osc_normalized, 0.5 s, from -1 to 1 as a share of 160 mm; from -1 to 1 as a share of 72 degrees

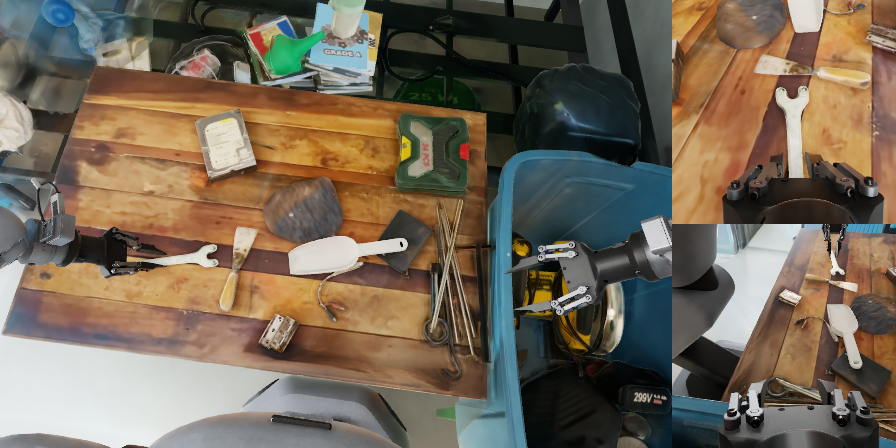R 330 -291 207, -18 68 -71, 97 25 0, 57. L 351 346 20, 16 -61 -78, -97 -25 0, 25. Camera 136 -32 946, 34 4 -94, 13 -99 0

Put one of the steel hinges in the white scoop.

[0.000, 0.000, 0.000, 0.000, 0.000, 0.000, -0.29, 0.004, 0.002, -0.021, -0.003, -0.002, -0.002, -0.12]
